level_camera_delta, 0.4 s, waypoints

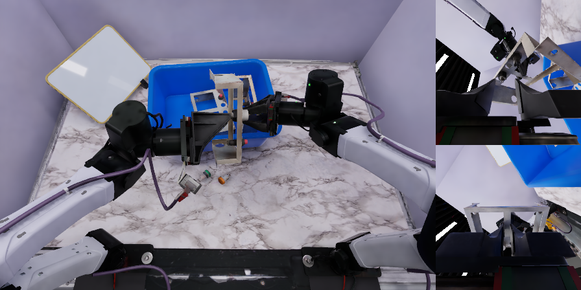R 58 465 326, -95 22 23, 4 79 -61, 15. L 13 426 275, 99 6 9, -9 93 36, 49. Camera 715, 1 89 47, 100 -1 0

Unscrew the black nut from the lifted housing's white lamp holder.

R500498501501500500485 L511492505502498499501
